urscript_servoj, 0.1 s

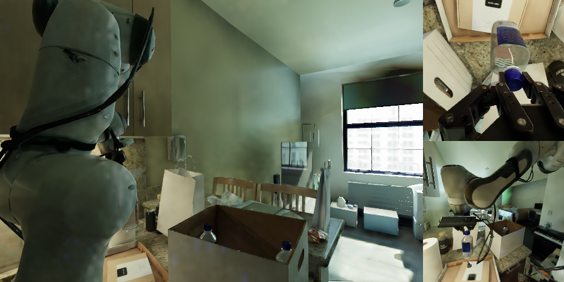R joints 7 10 50 -120 -35 127 97, 384 445 356, 32 -11 -94, 31 95 -1, 29. Camera -111 -358 547, 80 60 0, 60 -80 -1
servoj([0.1291, 0.1686, 0.8706, -2.0926, -0.6179, 2.2156, 1.6916])
rq_move(171)

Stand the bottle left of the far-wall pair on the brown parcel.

servoj([0.2549, 0.4053, 0.7675, -2.0582, -0.8650, 2.2575, 1.9306])
rq_move(254)
